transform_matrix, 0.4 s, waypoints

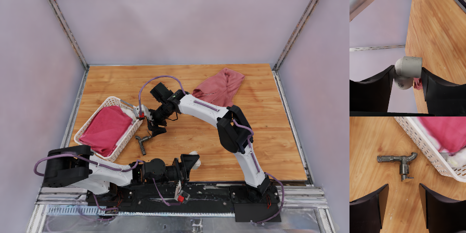R 265 141 96, -27 69 -67, 92 39 2, 57. L 98 -49 141, 20 -96 -22, -12 20 -97, 50. Camera -182 18 953, 52 1 -86, 1 -100 -1
right matrix: -0.276 0.922 -0.273 0.265 0.610 0.387 0.692 0.141 0.743 0.024 -0.669 0.096; gripper: 0.057
left matrix: -0.973 -0.115 0.198 0.098 -0.217 0.196 -0.956 -0.049 0.072 -0.974 -0.216 0.141; gripper: 0.050

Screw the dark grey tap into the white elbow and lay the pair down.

right matrix: -0.295 0.914 -0.278 0.252 0.605 0.404 0.686 0.174 0.739 0.034 -0.672 0.027
left matrix: -0.973 -0.116 0.197 0.098 -0.218 0.202 -0.955 -0.048 0.071 -0.972 -0.222 0.139; gripper: 0.008
